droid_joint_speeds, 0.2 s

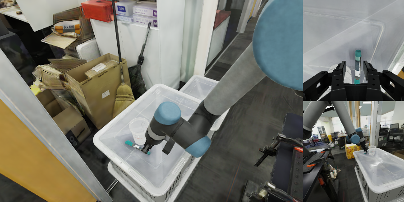R joints -182 -41 112 -180 -88 174, 633 122 54, 34 3 -94, -8 100 0, 35. Camera 363 410 702, 45 -57 -69, -82 -57 -6

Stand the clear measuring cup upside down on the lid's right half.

[-0.51, -0.33, 0.21, 0.34, 0.67, -1.07, 0.58]
